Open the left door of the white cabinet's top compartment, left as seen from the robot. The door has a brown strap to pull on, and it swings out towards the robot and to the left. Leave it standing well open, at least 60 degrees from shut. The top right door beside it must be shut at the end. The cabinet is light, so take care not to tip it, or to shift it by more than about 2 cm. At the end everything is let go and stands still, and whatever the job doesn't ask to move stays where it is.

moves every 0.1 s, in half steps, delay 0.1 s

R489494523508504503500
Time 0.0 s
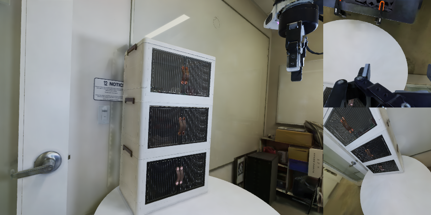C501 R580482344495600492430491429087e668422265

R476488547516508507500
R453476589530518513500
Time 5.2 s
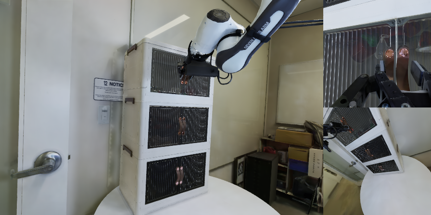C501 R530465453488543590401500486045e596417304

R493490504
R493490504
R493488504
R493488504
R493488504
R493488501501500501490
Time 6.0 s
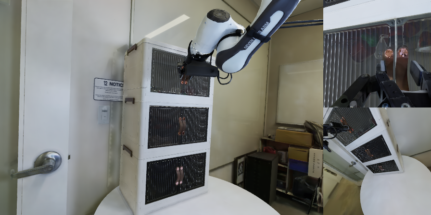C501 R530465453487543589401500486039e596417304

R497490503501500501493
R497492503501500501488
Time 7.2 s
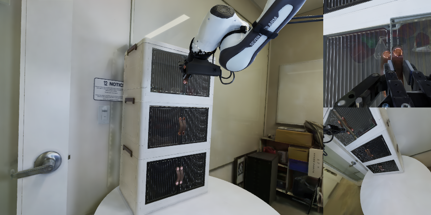C501 R531465446487543589401498487020e598416297

R535490397501518496490
R527490391503532497490
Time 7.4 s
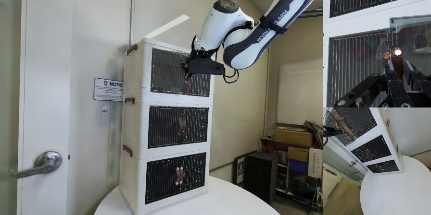C501 R532465440489543590401498489020e599416291

R518490385503544497490
R507490385503554497490
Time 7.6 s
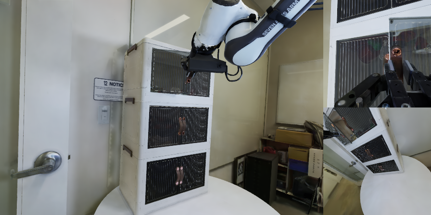C501 R533465433495544590400498496019e600417284

R498490383504556496490
R487490388504558496490
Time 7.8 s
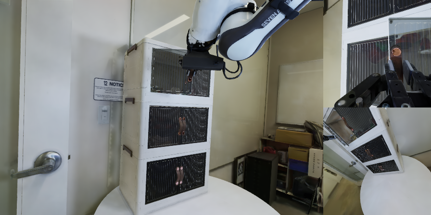C501 R532465425507544590400499508019e599419277

R480490393503560497490
R472490401500560497490
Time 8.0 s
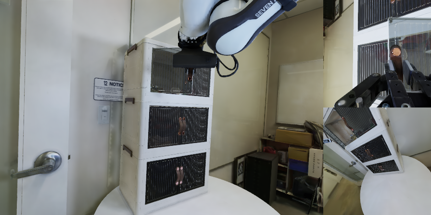C501 R530465417519542588402499522019e597423272

R467490408499560499490
R465490425499556499490
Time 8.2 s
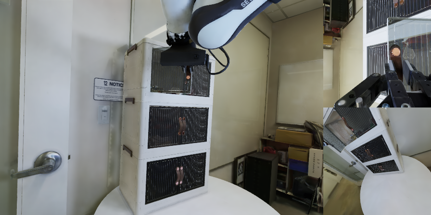C501 R526465409531542585406499535019e592426270

R463490435497552497490
R466490446497544497490
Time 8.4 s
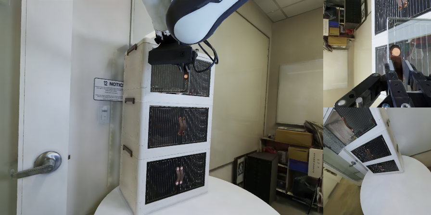C501 R523465404542542581411499546019e586431271

R469490455497538497490
R477490466496528499490
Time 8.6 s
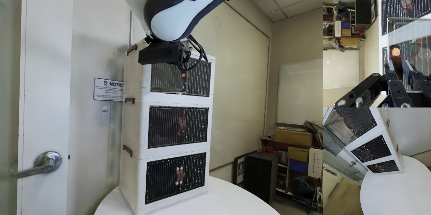C501 R520465401550541576417499555019e581435273

R484490473497522500490
R491490480496514501490
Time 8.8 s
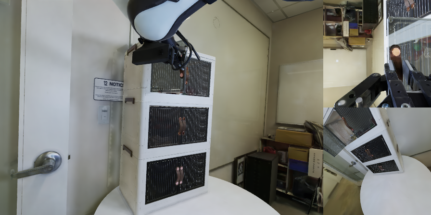C501 R518465399555540573420499560019e577438275

R497490486496510501490
R500490489496506501490
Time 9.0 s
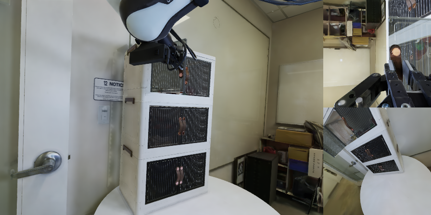C501 R517465399557540572422499563019e575440276

R503490489494504503490
R503490489494504503490
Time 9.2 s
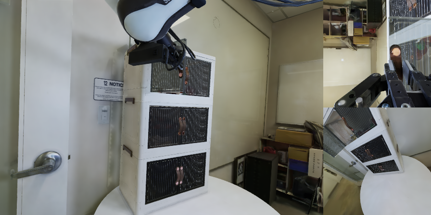C501 R517465398558540571422499563019e574441277

R503490489494504503490
R504490490496504501490
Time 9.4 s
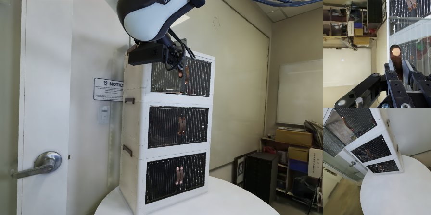C501 R517465398558540571423499563019e574441277

R504492490
R506492492
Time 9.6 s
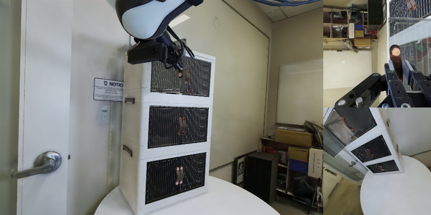C501 R516465398558542570423499564019e574441277

R506492492
R507492493
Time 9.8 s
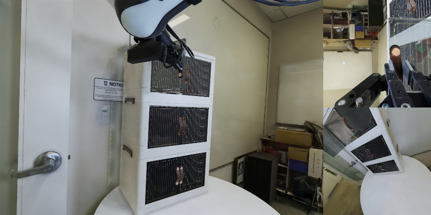C501 R516465398558543570423499564019e574441278

R504496496500500497540
R501500499500500500540
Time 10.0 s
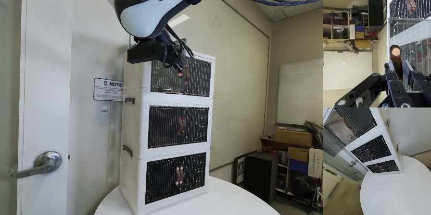C501 R516465398558543570423499564019e574441278

R497496494500500500540
R490502493500498500540
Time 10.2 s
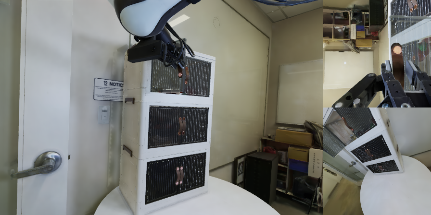C501 R517464398559542569424498565033e574441278

R484500479500496500540
R483498466499496499539
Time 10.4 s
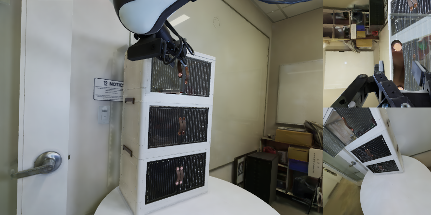C501 R516463397559542569424498565052e574441278

R496496448499496499530
R507494434499496499520
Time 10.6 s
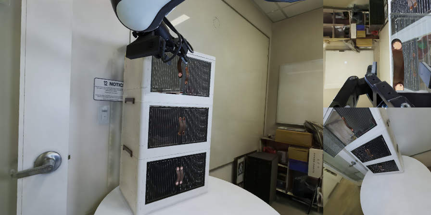C501 R516461395559542569424498565071e574441277

R527498428497496500511
R544504428
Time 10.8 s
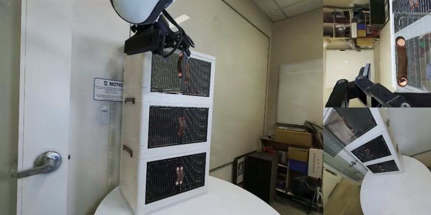C501 R516459390559541570424498565086e575441274

R551514443
R548522458
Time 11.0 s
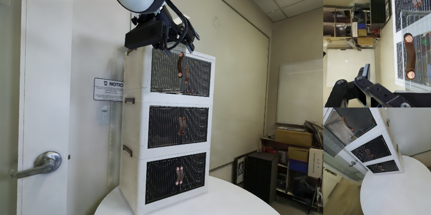C501 R518457384559541570424497565087e578440270

R535530479
R524532496
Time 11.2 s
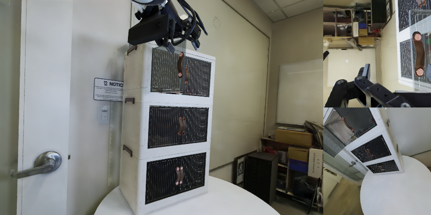C501 R521456380559541570424497565087e581439266

R514532506
R510530510
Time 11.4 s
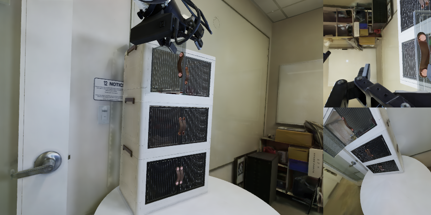C501 R522457379559541569424498566087e582439265

R507528510
R503524508497494503500
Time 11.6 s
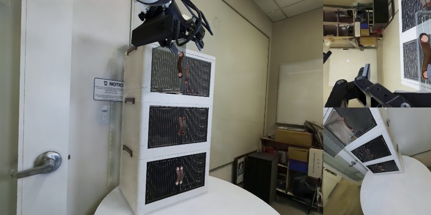C501 R523458379560541569425499566087e582439264

R499516504
R499508501
